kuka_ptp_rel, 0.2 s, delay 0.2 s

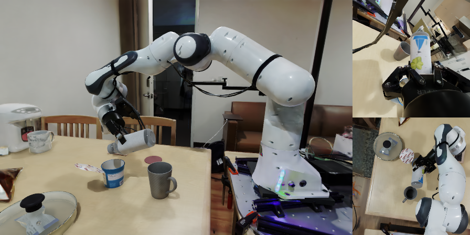R joints -18 57 8 -68 25 66 -15, 522 27 166, -69 60 -40, 25 72 65, 61. Camera 255 610 416, 15 -96 -23, -99 -16 2

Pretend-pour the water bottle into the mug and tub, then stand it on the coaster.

PTP_REL {A1 -1.03, A2 -3.32, A3 0.08, A4 -4.11, A5 -0.82, A6 3.34, A7 -7.32}
GRIP(20.5)
